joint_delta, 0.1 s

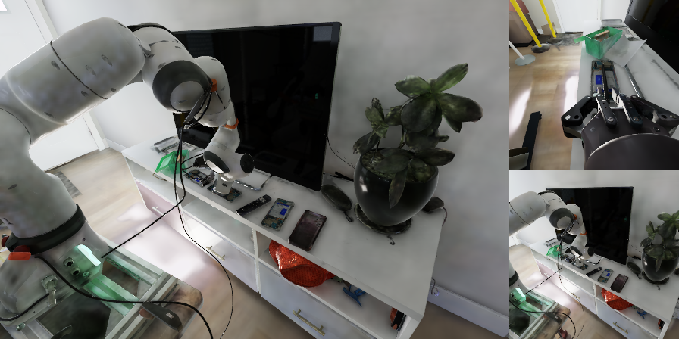R joints -40 64 30 -107 55 143 28, 553 83 25, 20 82 -53, 97 -24 0, 29. Camera -95 -589 631, 72 44 -54, 48 -87 -8

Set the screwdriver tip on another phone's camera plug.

R511465502475504521520510
